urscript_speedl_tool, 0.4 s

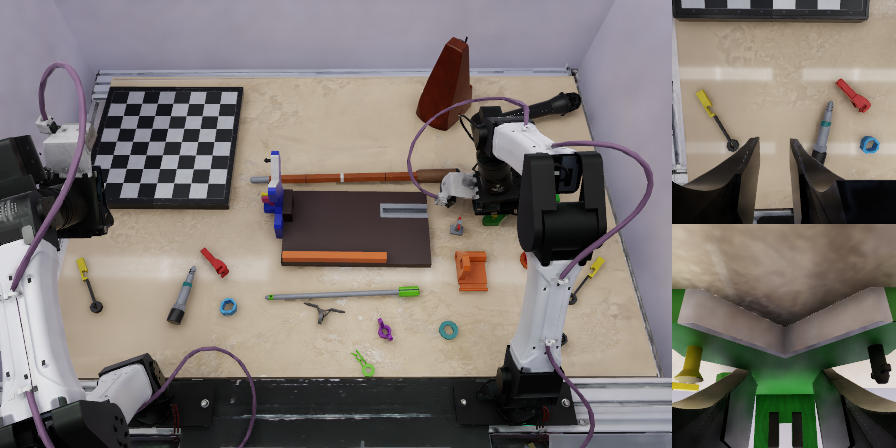R 360 945 556, 31 95 0, 2 0 100, 40. L -377 727 407, -1 76 64, 100 1 0, 21. Camera 957, -1 88 48, 100 1 0

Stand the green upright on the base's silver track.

speedl(in_tool([-0.021, 0.000, -0.063, 0.00, 0.00, 0.00]), a=5) # right
rq_move(174) # right
speedl(in_tool([0.000, 0.000, 0.000, 0.00, 0.00, 0.00]), a=5) # left
rq_move(193) # left
